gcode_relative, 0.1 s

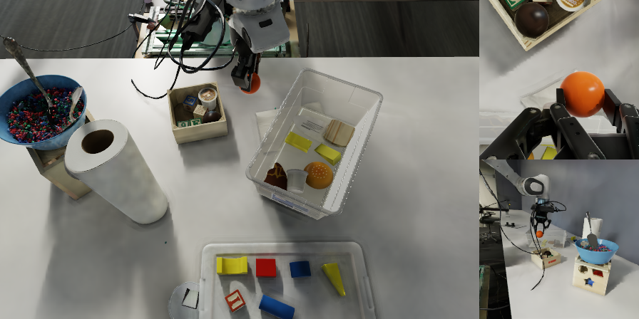R 437 121 158, -9 1 -100, -93 35 9, 44. Camera 918 110 670, -48 -2 -88, -1 100 -1

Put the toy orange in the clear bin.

G91 G1 X0.3 Y12.2 Z3.0 A-0.3 B0.8 C-3.2 S4.7
